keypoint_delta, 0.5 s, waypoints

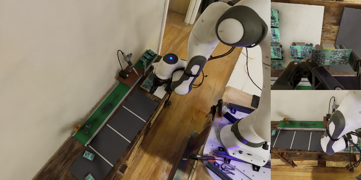R 121 907 543, -14 99 9, -51 0 -86, 61. Camera 993, 0 86 51, 100 0 0

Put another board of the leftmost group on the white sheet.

R537516543480499465517499537
